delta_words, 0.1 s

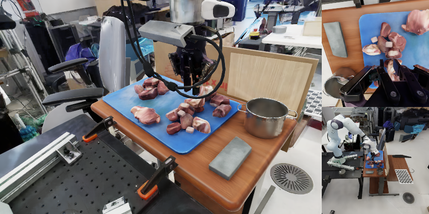R 55 242 457, -2 100 0, -63 -2 77, 27. Camera 358, -6 54 84, 99 11 0

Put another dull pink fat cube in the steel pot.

R left 18 up 6 near 5 cw 1 tipright 1 open 1
